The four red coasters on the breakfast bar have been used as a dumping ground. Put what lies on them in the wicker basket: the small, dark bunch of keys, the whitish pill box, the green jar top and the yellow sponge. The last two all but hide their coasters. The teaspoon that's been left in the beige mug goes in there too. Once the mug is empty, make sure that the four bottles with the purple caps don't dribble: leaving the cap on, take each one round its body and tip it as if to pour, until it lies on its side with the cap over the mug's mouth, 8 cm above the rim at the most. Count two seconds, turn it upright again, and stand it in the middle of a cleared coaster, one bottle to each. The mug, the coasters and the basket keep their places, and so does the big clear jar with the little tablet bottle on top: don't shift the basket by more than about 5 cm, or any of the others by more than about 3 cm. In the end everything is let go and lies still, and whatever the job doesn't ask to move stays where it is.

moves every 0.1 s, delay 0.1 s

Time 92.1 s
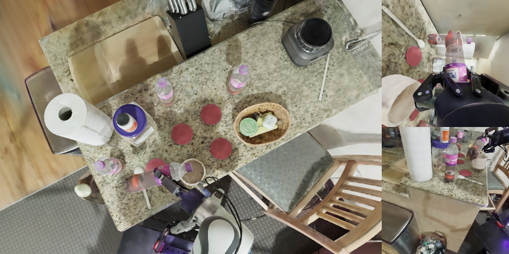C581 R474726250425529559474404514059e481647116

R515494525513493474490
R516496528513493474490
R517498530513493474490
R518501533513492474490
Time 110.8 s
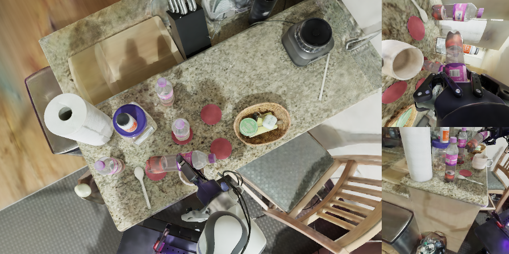C581 R492722261441537571464408518059e481647119

R466509481498508520490
R470509483498507519490
R475509485498506517490
R480507488499505515490
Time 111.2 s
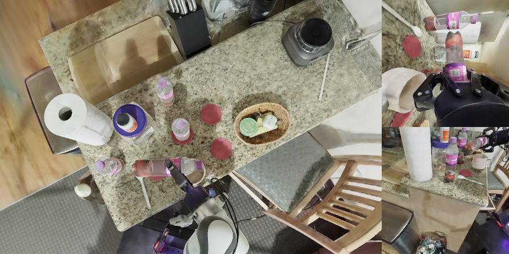C581 R481728257439529574483404524059e480647115

R484504491500505514490
R486501493501504513490
R489499495502503511490
R491498496502502509490
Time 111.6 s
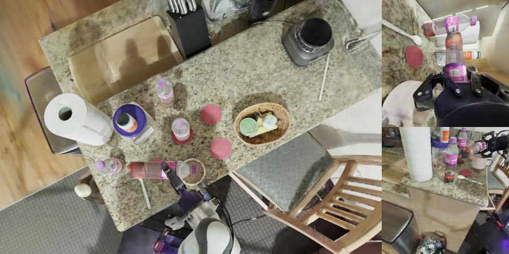C581 R477732254439526575494404528059e481647115

R492499497503502509490
R492499498503502508490
R492500498503502508490
R493500499503502507490
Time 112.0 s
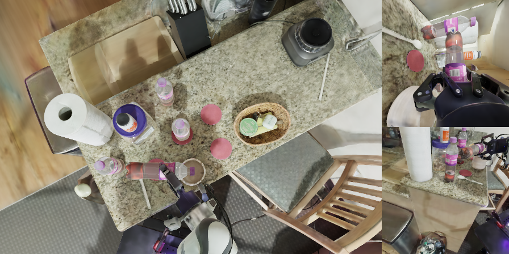C581 R475734254439523576500404529059e481647116

R495498499504501506490
R497495499504501505490
R498493499504501504490
R499491500504501504490
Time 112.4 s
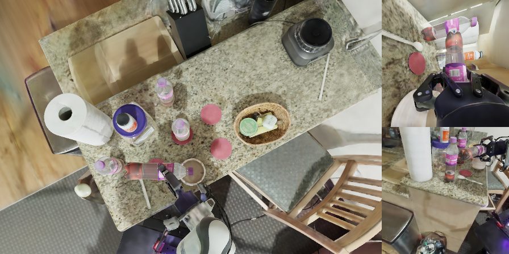C581 R474736254438522576502404530059e482647118

R499490500504501504490
R499491500504501504490
R500493499504501503490
R500496498503501502490
